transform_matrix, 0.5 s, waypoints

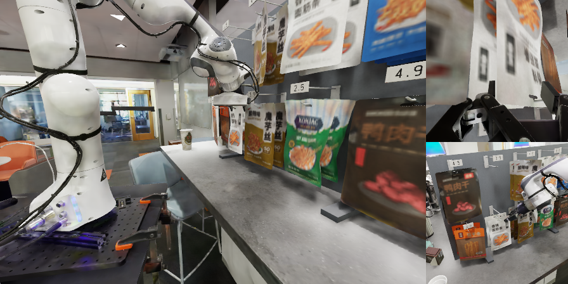R 555 295 288, 38 70 -60, -87 49 2, 59. Camera 316 -531 291, 13 97 -19, 99 -14 -3
matrix: -0.312 -0.871 0.381 0.555 -0.515 0.492 0.702 0.295 -0.799 0.023 -0.601 0.288; gripper: 0.059

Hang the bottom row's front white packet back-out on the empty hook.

matrix: -0.234 -0.894 0.381 0.531 -0.464 0.447 0.765 0.305 -0.855 0.002 -0.519 0.276; gripper: 0.060
